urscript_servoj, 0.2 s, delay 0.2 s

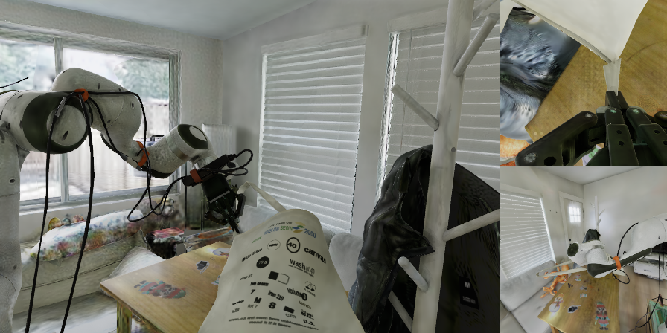R joints -14 4 33 -107 -44 94 -12, 552 0 204, 3 -69 -72, -65 53 -54, 3. Camera 6 -715 506, 63 77 -14, 78 -63 4
servoj([-0.2436, 0.0784, 0.5838, -1.8692, -0.7683, 1.6410, -0.2062])
rq_move(245)

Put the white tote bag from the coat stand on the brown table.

servoj([-0.1262, 0.3055, 0.6036, -1.6875, -0.8461, 1.4889, -0.1558])
rq_move(254)
